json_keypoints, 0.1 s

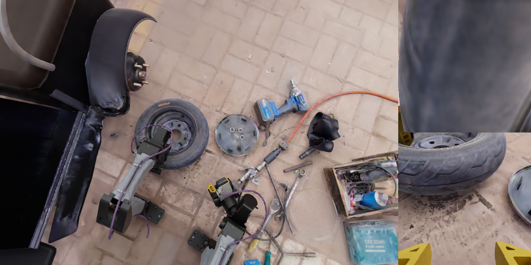R 252 -58 152, 45 75 -48, 85 -52 -2, 42. L 220 203 94, -1 -1 -100, 98 19 -1, 78. Camera 197 -24 1295, 17 12 -98, 50 -86 -1
{"right": {"points": [198.3, -148.0, 209.6, 225.7, -41.4, 152.7, 278.8, -73.8, 151.6]}, "left": {"points": [221.3, 204.1, 214.0, 268.2, 212.1, 93.5, 172.2, 193.6, 94.5]}}

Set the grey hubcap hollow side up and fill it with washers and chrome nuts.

{"right": {"points": [198.3, -148.0, 209.7, 225.4, -41.3, 152.8, 278.9, -73.9, 151.6]}, "left": {"points": [241.8, 208.5, 228.1, 280.8, 215.2, 110.7, 220.6, 203.2, 106.2]}}
